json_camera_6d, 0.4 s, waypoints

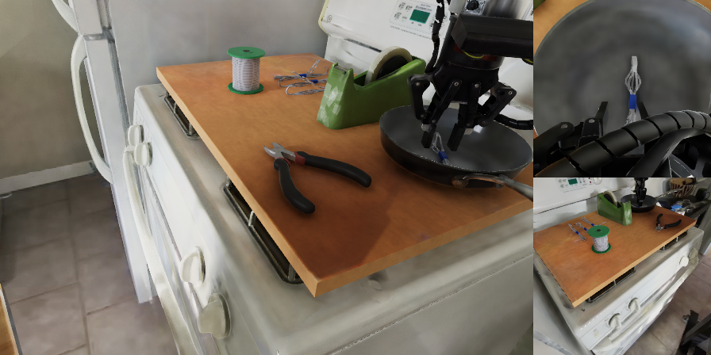R 256 -55 530, -6 83 55, 99 11 -5, 35. Camera 336, 5 -83 -56
{"arm": {"position": [0.256, -0.055, 0.530], "rotation": [0.100, -0.540, 0.836, 0.993, 0.107, -0.050], "gripper": 0.035}}

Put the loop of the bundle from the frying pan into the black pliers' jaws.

{"arm": {"position": [0.266, -0.049, 0.535], "rotation": [0.082, -0.551, 0.831, 0.996, 0.084, -0.043], "gripper": 0.034}}
